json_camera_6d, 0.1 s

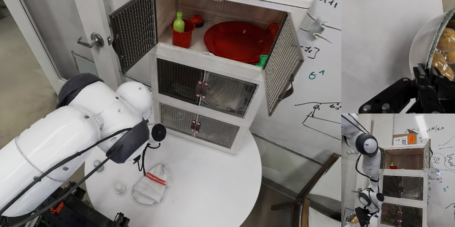R -205 103 1161, -47 11 88, -56 -80 -20, 9. Camera 1100, 0 -60 -80
{"arm": {"position": [-0.205, 0.103, 1.161], "rotation": [-0.681, 0.590, -0.435, -0.564, -0.800, -0.204], "gripper": 0.009}}

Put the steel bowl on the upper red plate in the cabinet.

{"arm": {"position": [-0.210, 0.101, 1.147], "rotation": [-0.676, 0.587, -0.445, -0.557, -0.803, -0.214], "gripper": 0.000}}
